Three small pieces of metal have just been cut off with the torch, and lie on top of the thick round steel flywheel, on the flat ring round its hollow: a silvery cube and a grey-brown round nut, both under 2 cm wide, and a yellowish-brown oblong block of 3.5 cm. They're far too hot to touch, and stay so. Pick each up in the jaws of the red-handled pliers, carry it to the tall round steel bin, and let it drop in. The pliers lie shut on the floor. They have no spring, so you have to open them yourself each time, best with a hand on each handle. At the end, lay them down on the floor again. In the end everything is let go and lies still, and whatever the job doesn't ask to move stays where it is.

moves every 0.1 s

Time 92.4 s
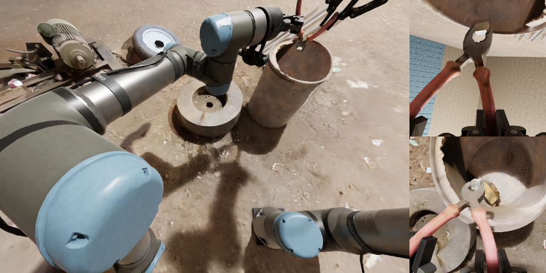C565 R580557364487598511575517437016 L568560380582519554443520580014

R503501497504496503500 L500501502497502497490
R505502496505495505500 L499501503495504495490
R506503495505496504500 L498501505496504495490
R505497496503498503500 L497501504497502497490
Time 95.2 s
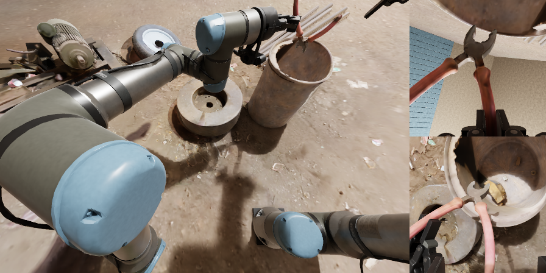C565 R584547361480597516577526442087 L567561381585517549448527581014

R501498499
hold
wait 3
R500501498500500499500
R498503494502497498500
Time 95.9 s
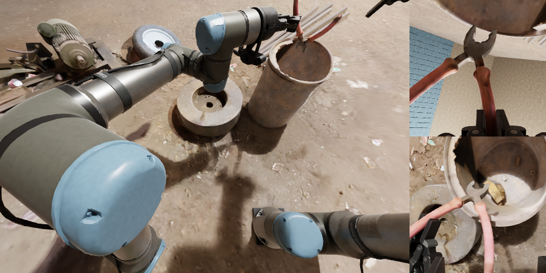C565 R584547360480597516578526443087 L567561381585517549448527581014

R495506487504494496500
R492508479507490494500
R490513473508488492500
R490518468510485490500
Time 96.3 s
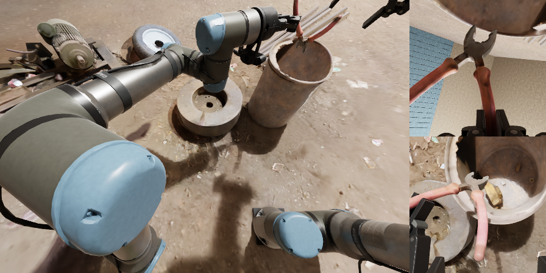C565 R581551353485596522586523454087 L567561381585517549448527581014

R490524465510484489500
R492529463511483489500
R494535463511483489500
R497539463512483489500
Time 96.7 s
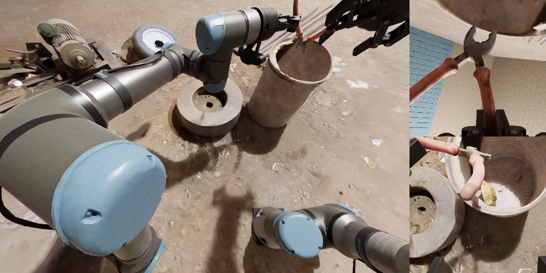C565 R579562340493594533596516476087 L567561381585517549448527581014

R499541465512484489500
R500542469511486490500
R501540474509488491500
R502536479507490492500
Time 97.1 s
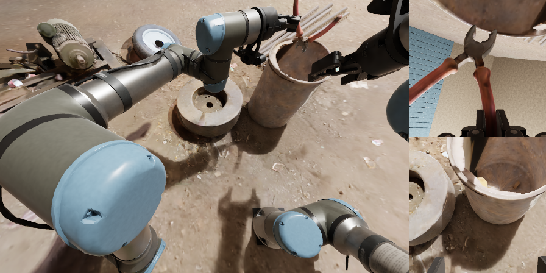C565 R579576330497590544600506495087 L567561381585517549448527581014

R502527484506492494500
R501517491504495496500
R500507496502498499500
R500502499
